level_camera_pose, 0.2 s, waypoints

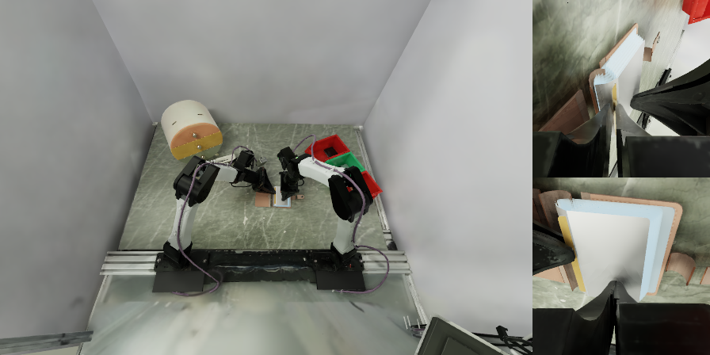R 107 923 463, -18 98 7, 98 19 -3, 0. L 60 932 500, 88 47 -4, 46 -89 -2, 1. Camera 956, 3 85 52, 100 -3 0
R527731366482598507598519497000 L515733375588547496546411498001

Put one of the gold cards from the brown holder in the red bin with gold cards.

R526733366483598507598517497000 L512733374588547497547412500000
